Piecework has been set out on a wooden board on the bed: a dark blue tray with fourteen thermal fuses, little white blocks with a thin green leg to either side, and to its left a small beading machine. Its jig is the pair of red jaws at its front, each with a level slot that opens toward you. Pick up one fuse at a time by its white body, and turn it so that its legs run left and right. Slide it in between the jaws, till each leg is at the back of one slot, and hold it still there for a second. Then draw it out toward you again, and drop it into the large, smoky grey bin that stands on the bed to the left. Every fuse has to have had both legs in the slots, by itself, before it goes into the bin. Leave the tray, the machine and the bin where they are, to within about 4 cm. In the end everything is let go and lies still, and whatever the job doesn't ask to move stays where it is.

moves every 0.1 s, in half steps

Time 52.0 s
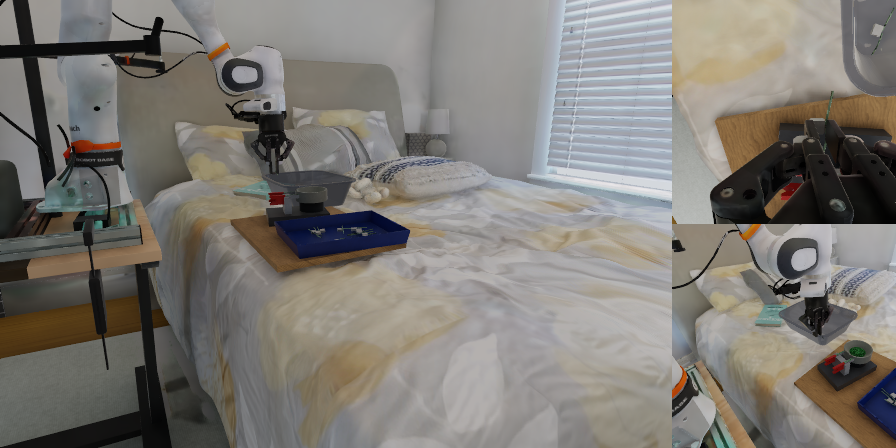C515 R453546586502600500596498529016e370402556

R540508589
R539508588497500503490
R542508589
R542510589497500503490
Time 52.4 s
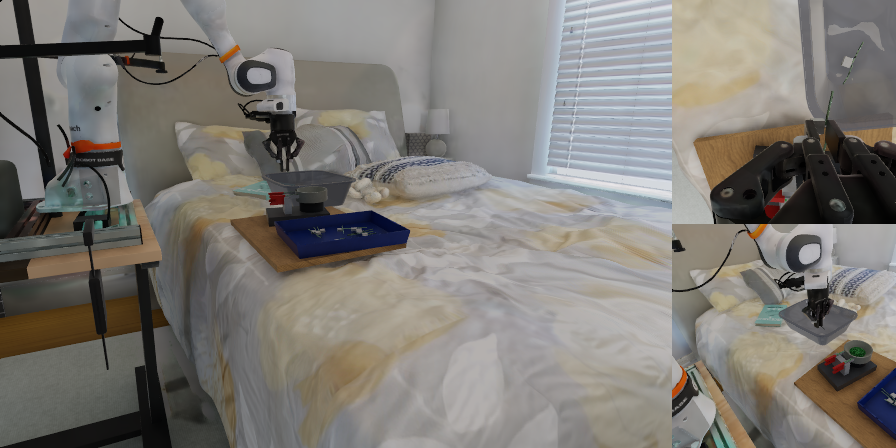C515 R459546599501600501595498531016e375405562

R543512586
R543518586497500503490
R542522584
R540524581496500502514
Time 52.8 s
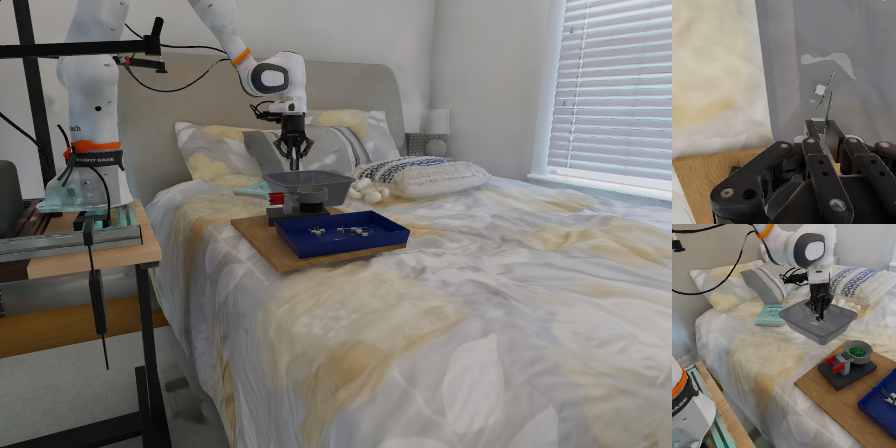C515 R465547611501600501595499533016e380410569

R539526577496502502513
R527516541496502502513
R518504505
R512492462496502502500
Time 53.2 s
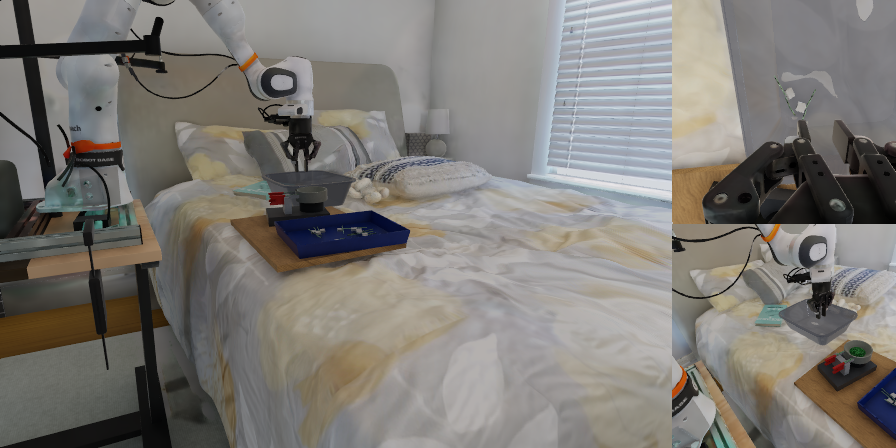C515 R470549618500600501594499533029e384415573

R508482435498500501500
R508480409
R502478396498496501500
R494478393
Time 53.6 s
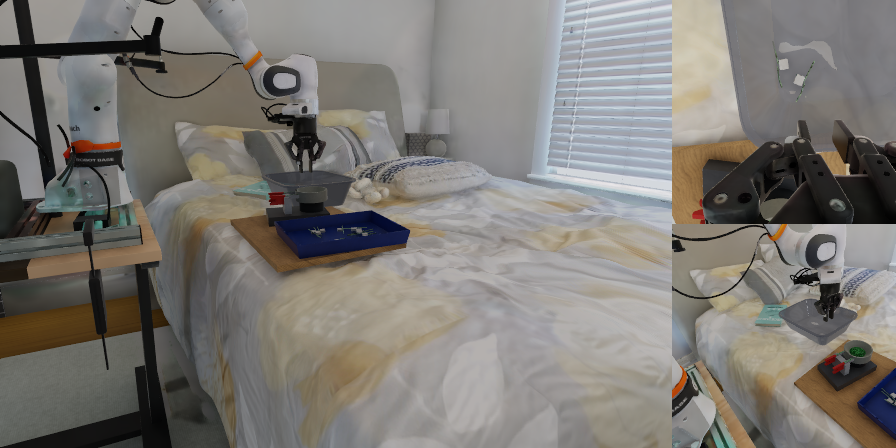C515 R474549607500600501594499534029e386414569

R488482394500496500500
R484484395500494500500
R484488400
R486490401501494497500
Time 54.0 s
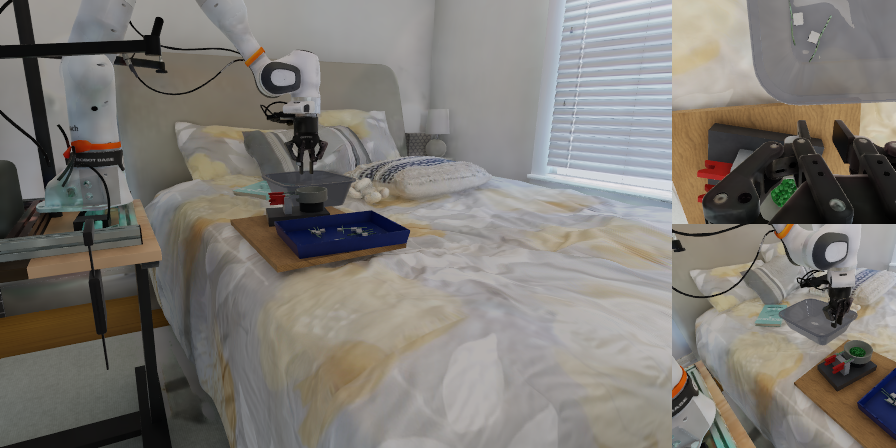C515 R476548592499600500593501536029e385412564

R490490399
R489492402503496497500
R491492401501496497500
R491492401501494497500
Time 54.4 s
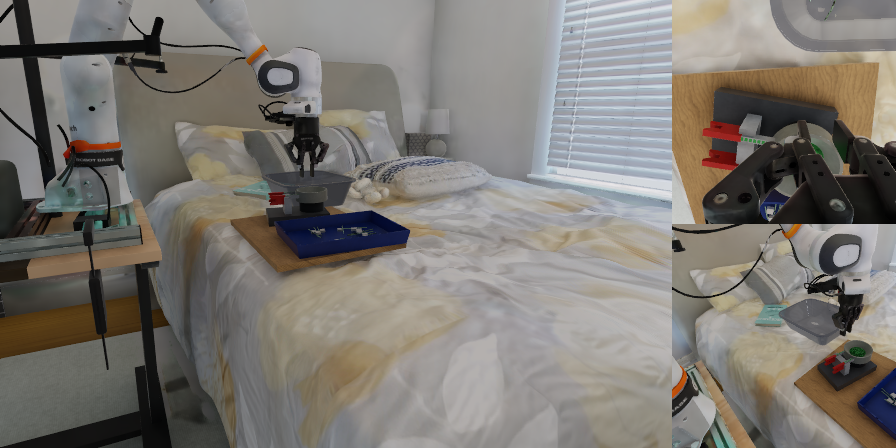C515 R477548577499600501592501539029e386410559

R493492405500494496500
R493492405502496495500
R493492405502496495500
R493492407501496497500
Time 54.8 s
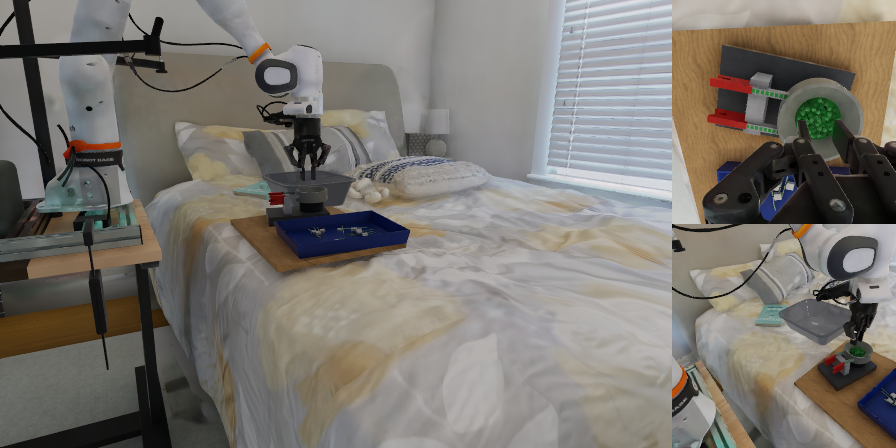C515 R479548563500600501591500541029e387410555

R493492405501494497500
R494492404501494497500
R493492407501496497500
R493500407501496497500
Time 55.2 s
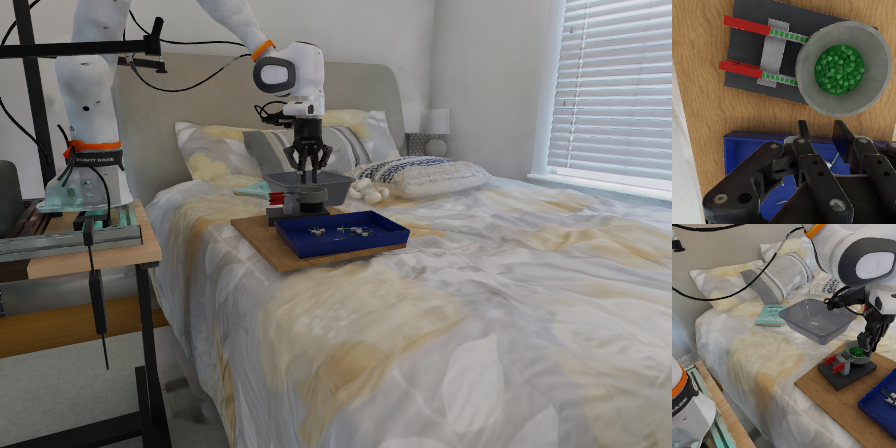C515 R480548548500600502590499543029e388410550

R494506408501496497500
R496512412500494496500
R498526411498494496500
R500538412498494496500
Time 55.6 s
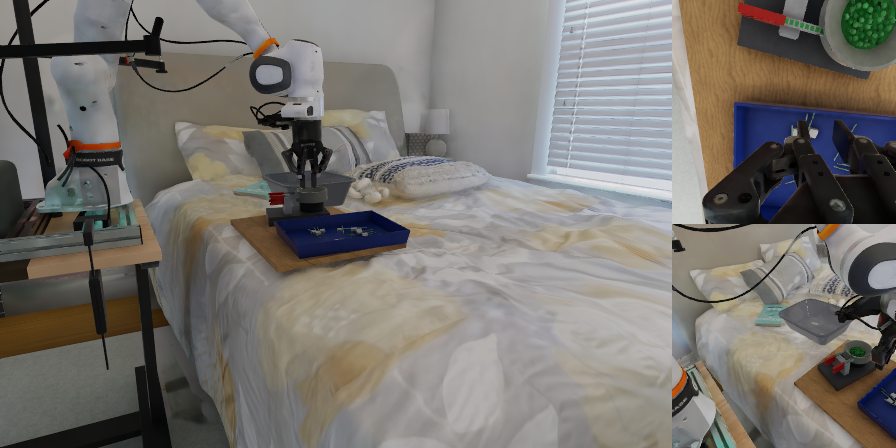C515 R481549535500600503589498545029e389410546

R501546414
R506554421
R512556429497496499500
R518552442
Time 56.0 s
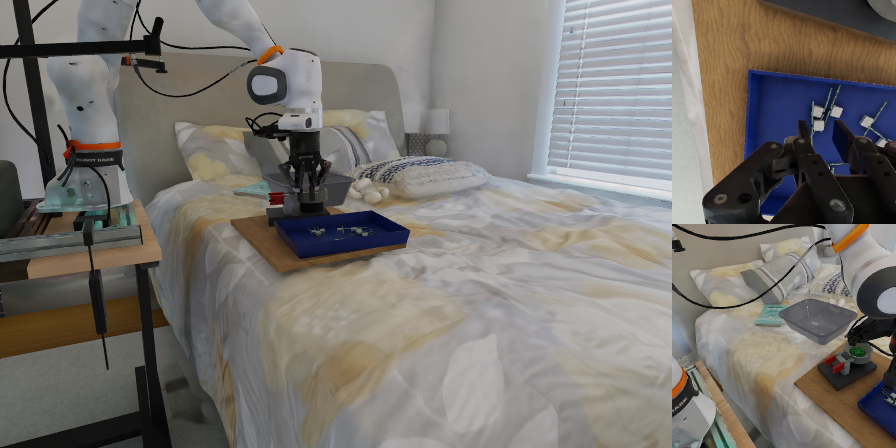C515 R480556523500600503588498547029e394414543

R519546454498496496500
R523542472
R525536487
R524530496
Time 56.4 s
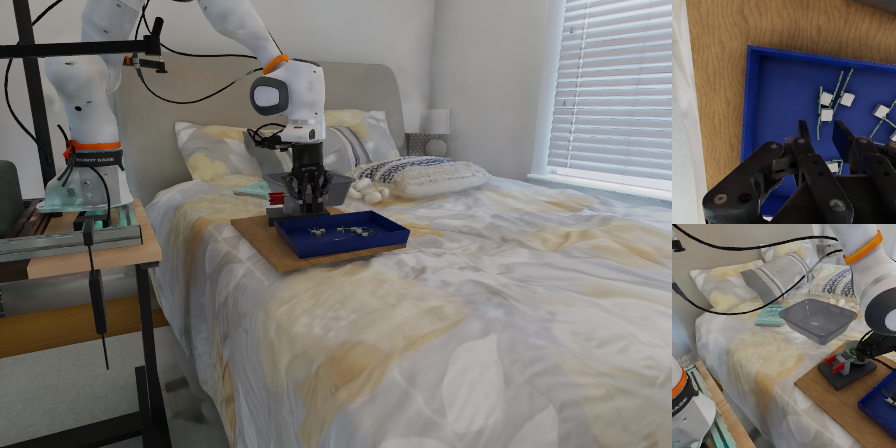C515 R483562518501600504588498548029e399418541

R522524501497498499500
R520522500
R517520499
R512514497
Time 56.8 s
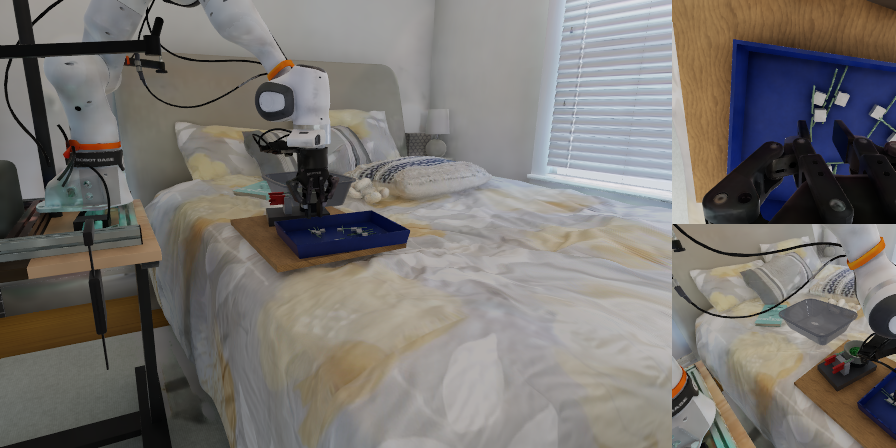C515 R485564519501600503587498549029e401421541

R507510497
R503504497
hold
R502506499
R504510498
R506510499
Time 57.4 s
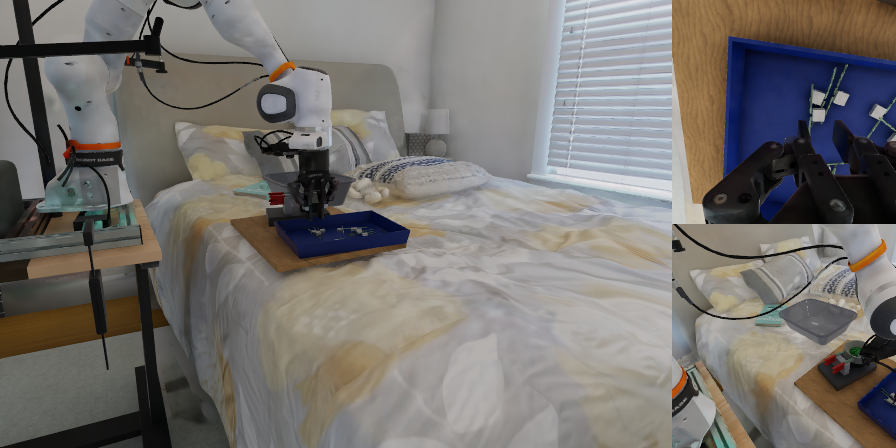C515 R486565519500600503587498549029e402422542

R506510499
R506508499
R504506498
R504504498
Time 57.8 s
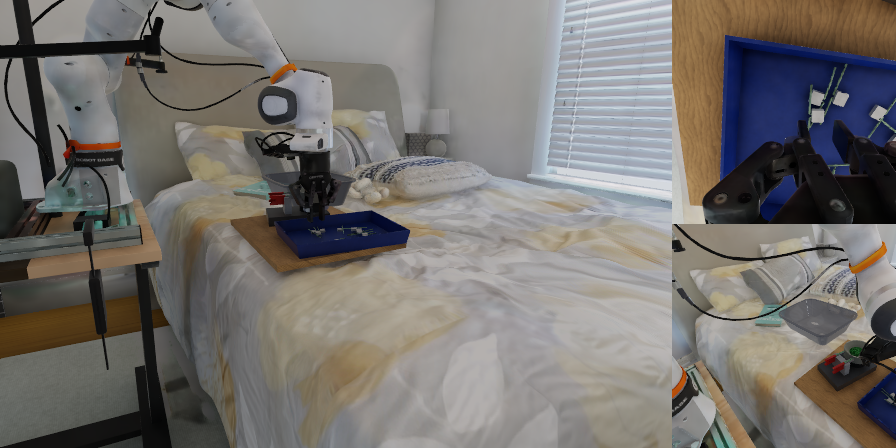C515 R487566519500600503587498549029e403422542

R504502498
hold
hold
hold
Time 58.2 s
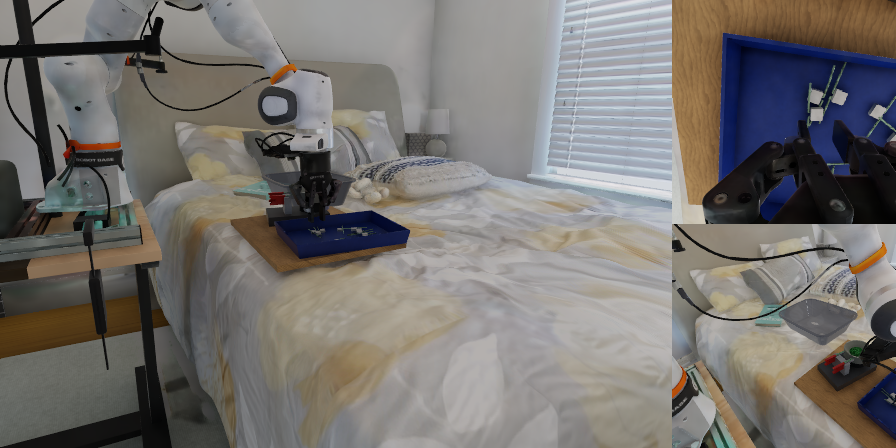C515 R487567518501600503587498549029e403423542

hold
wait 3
R500510500
R503518501
R503526501
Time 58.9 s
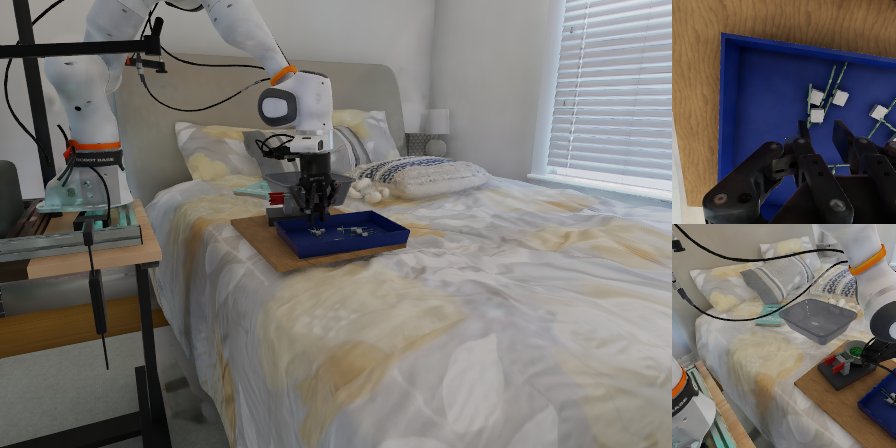C515 R487568519501600503587498549029e404423542

R504530498
R504528498
R504520498
R504516500
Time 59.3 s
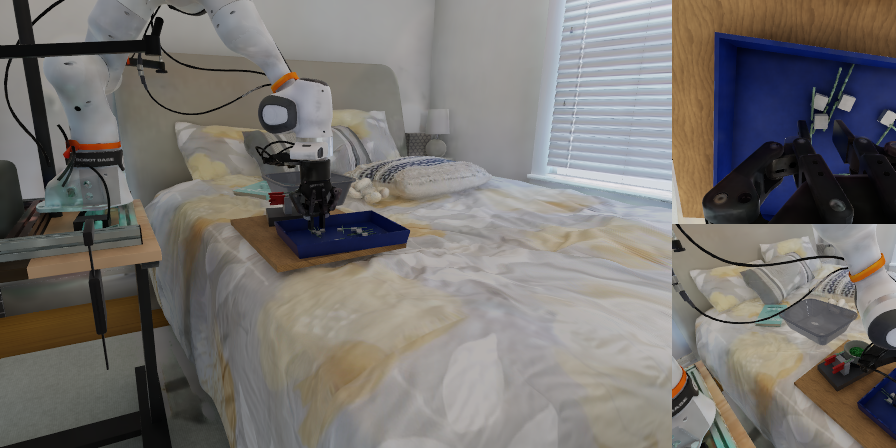C515 R487572518501600502588498548029e406426541

R504516500
R504514500
R504514500
R504514498
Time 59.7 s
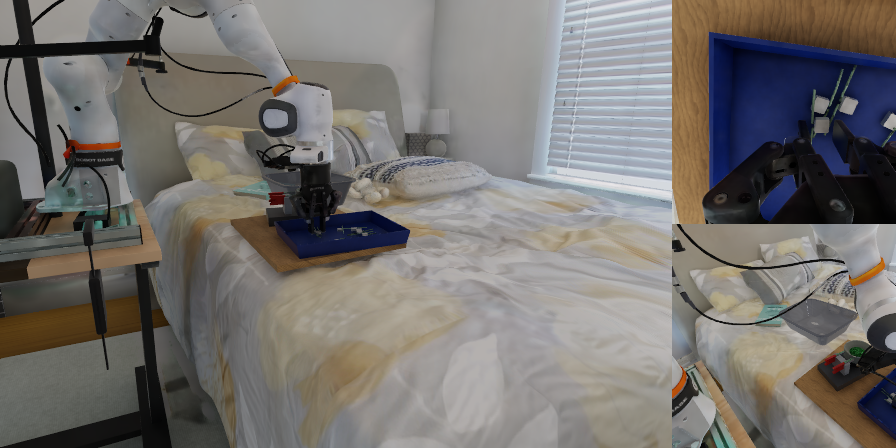C515 R487574519501600502588498548029e407427541

R504510498
R504506498
R504502498
hold
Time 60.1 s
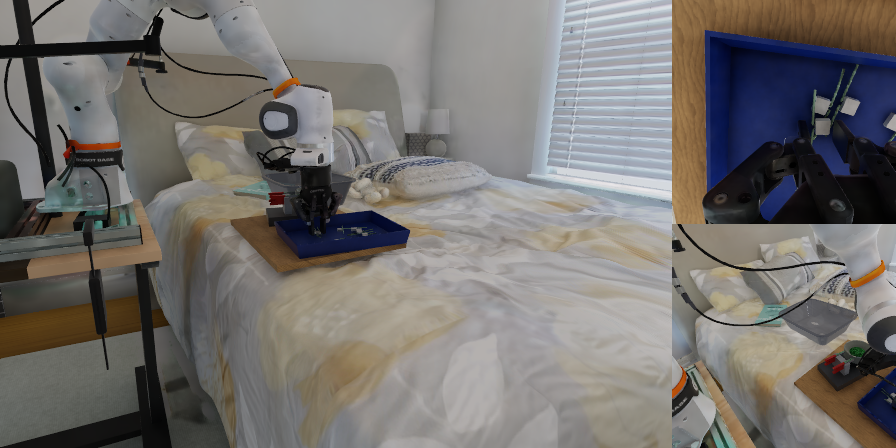C515 R487575519501600502588498548029e407428541

hold
R500500500502498499471
R498500501500498500471
R498500501500498500475
